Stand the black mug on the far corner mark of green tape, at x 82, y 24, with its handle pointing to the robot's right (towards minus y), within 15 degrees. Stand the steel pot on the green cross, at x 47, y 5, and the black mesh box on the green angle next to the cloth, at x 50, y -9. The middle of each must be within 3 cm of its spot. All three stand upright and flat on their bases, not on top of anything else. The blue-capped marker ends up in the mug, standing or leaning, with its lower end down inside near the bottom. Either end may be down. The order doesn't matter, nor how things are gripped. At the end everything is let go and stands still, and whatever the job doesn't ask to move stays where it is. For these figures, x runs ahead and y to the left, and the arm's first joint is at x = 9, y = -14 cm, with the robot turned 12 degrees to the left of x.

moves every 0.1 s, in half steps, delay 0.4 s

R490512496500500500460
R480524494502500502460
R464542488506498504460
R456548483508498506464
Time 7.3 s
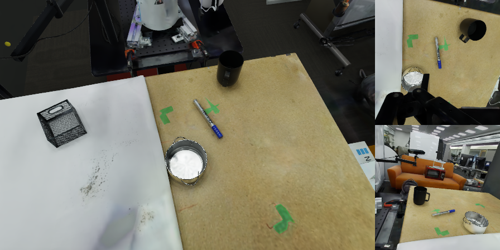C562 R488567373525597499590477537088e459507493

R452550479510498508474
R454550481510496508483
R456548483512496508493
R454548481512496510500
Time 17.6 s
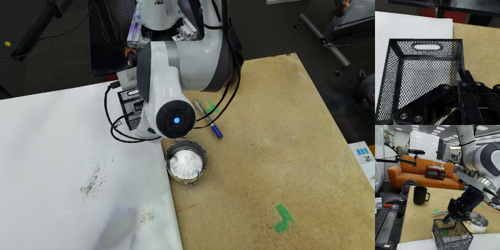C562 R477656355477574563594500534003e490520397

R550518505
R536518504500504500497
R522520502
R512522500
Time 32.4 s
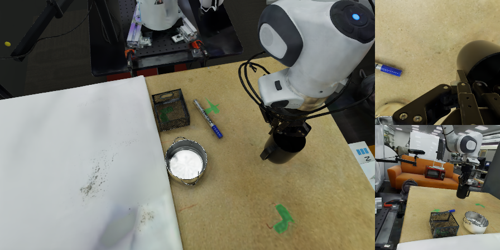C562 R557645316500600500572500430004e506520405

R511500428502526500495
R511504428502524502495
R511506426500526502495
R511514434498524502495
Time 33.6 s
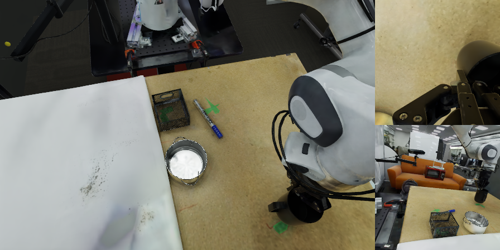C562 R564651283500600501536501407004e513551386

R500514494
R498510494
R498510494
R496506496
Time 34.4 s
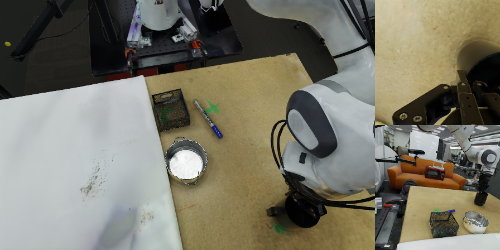C562 R564656281500600501535501406004e513557385

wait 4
R500500500500502500535
R500500500500502500535
R500500500500500500533
R498504502500500500524
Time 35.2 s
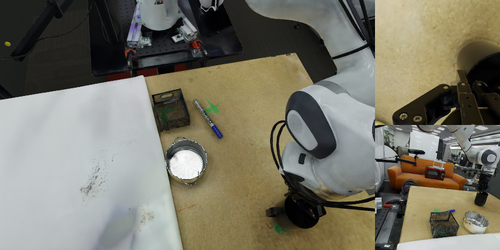C562 R564656281500600500535501406004e513557384

R498486502500500500515
R500466500500500500506
R494444512502492498500
R486442522502484498500
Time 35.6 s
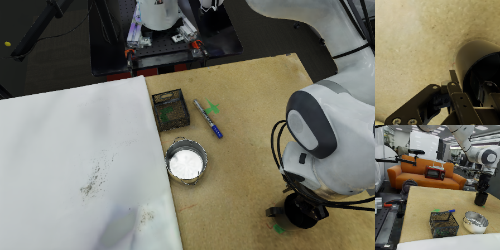C562 R564656280500600500534500406033e513556385

R476468536504474494500
R471490544504466490500
R469510544504462490500
R469510544504462490500
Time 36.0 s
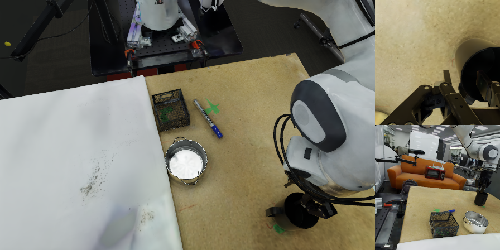C562 R562646282500600501539500408040e512550386

R475510544506462492500
R475512542508464490500
R473514540508464492500
R473514540508462492500
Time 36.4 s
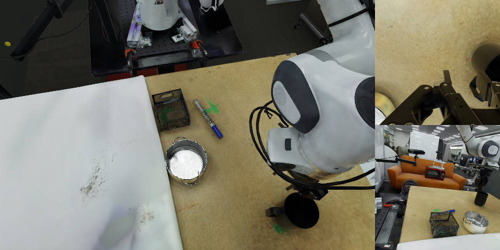C562 R556646291505600505563501422040e507538390

R475514542508462494500
R475514542508462494500
R473514542508462494500
R471514542508464494500
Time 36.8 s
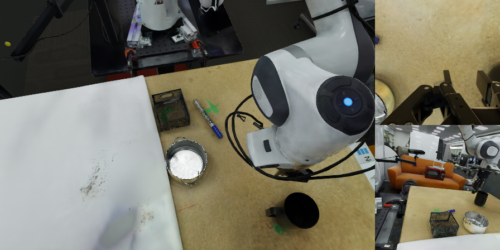C562 R550649299507599512582501443040e502533391

R471514540510464496500
R473514540510462498500
R475514540510462498500
R473516540508462498500
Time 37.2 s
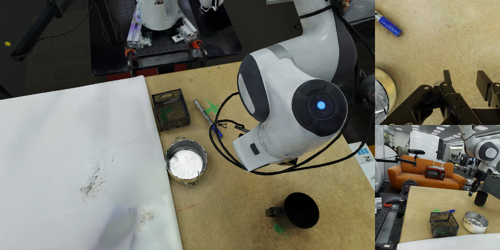C562 R545652307507598520595500469040e499530391

R471514540510462500500
R471514540510462500500
R473514540510462500500
R471516540508464500500
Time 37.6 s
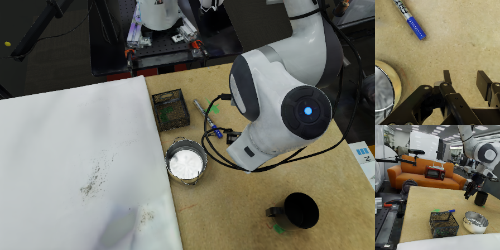C562 R539655316501596528600500497040e497529391

R471514538508464502500
R478510534508468502500
R484508524506478502500
R486506518502486500500
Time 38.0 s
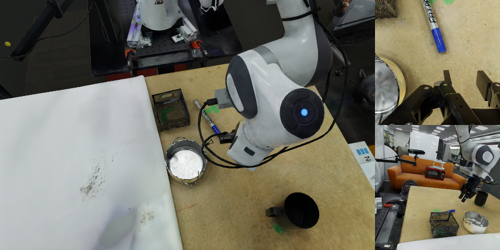C562 R532659324491594534597500525040e497529391

R488504518502490500500
R490504518502492500500
R492506512502492500500
R492506510500494500500
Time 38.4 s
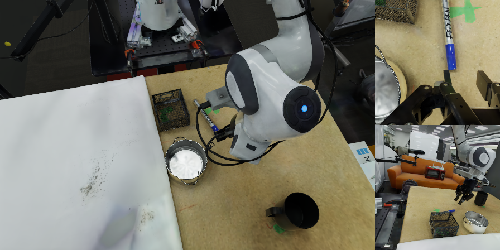C562 R528661329484592535591500542040e497528392

R492504512500494500500
R494502512500494500500
R494502510500494500500
R498502506
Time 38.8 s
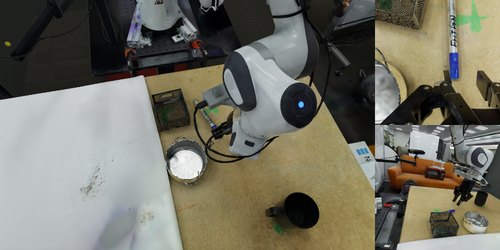C562 R526662332481591536588500547040e496527393

hold
hold
hold
hold
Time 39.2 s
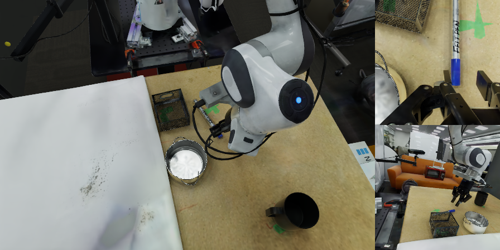C562 R525663334480591535586500550040e496526394

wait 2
R496522504
R494538506
R492544506
R494532502
R496520502
R498520502
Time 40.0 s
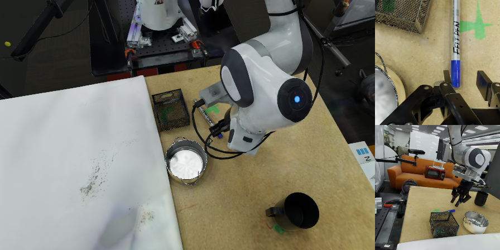C562 R524666335480591535586500550040e496526393

R496522502
R496518500
R496516500
R498516500
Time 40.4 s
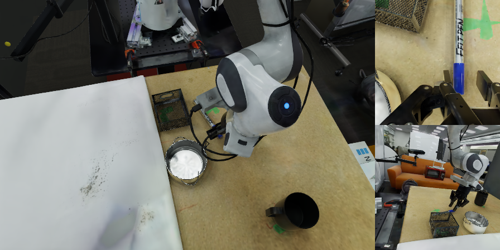C562 R524671336480591535586499550040e497529391

R498518502
R498510500
R498504498
hold
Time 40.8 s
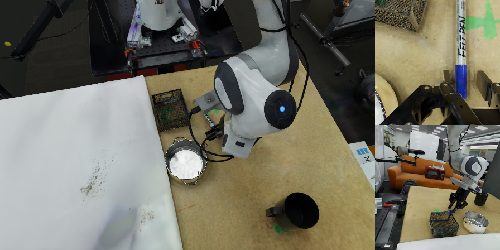C562 R523674337480591535586499550040e497530390

hold
hold
hold
R500502500500500502460
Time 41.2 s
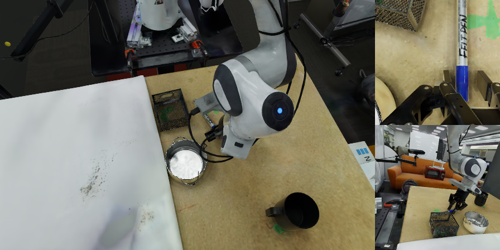C562 R523675337480592535586500550040e497531390

R500502500500500502460
R500502500502500500463
R500500500502500500473
R500500500500500500482
R502500502500500500484
R502494502500500500484
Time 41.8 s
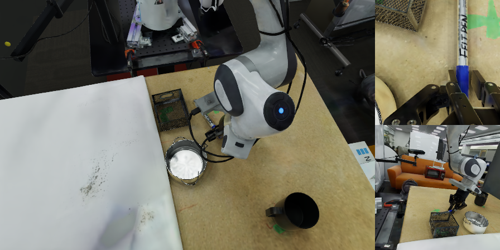C562 R523675337479591535586500550017e497531390

R500488502500500500484
R502464496498502498490
R506442490496504496490
R510436480492508494490
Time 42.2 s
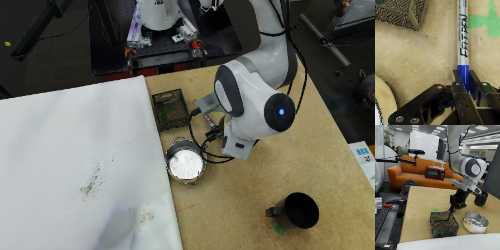C562 R523675337479591535586500551015e497531390

R514444476488510494490
R510476486492506496490
R502494500
R500504504
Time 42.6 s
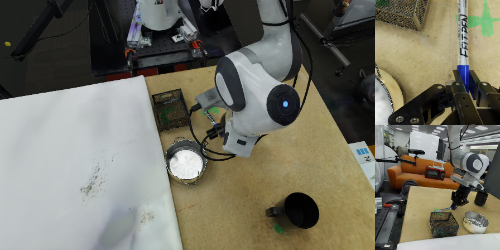C562 R524666334482593532588500548015e496527393

hold
hold
hold
hold
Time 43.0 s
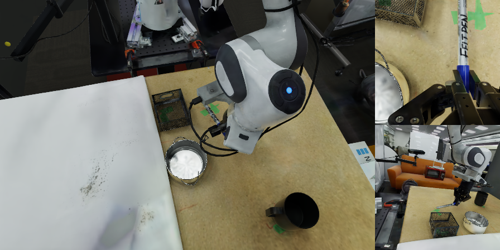C562 R525663332485594530589500546015e495524395

R508488488498502498490
R514478474496504498490
R523464458490508496490
R525460452486512494490
R527460450480514492490
R525462450480516492490
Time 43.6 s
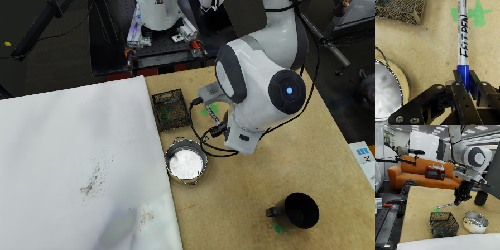C562 R527661329486595528590500544015e495523395

R525462450478516492490
R527462450478516494490
R527460450476516494490
R527462452478516496490
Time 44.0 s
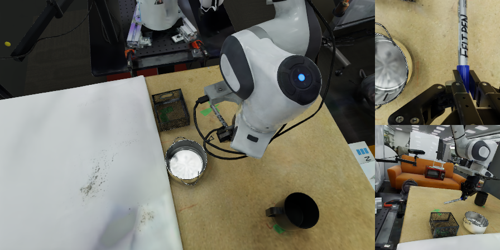C562 R533653318494598517594500535015e494521397

R523462450478516496490
R523462448478514496490
R525460446476514498490
R525460448476516500490
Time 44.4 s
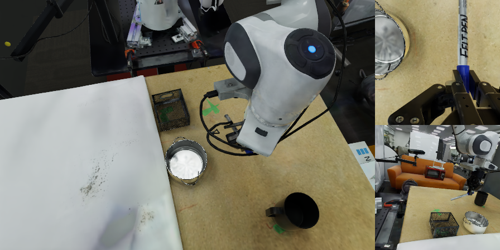C562 R539644307500600501597499524015e495519400

R525460448476516500490
R525462448476516500490
R523462446476516500490
R525462446476516500490
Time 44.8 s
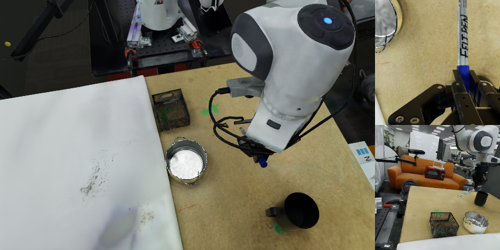C562 R544636296502599484599500513015e497518402

R527462446476516502490
R523462444476516504490
R525462444476516504490
R527462444474516504490
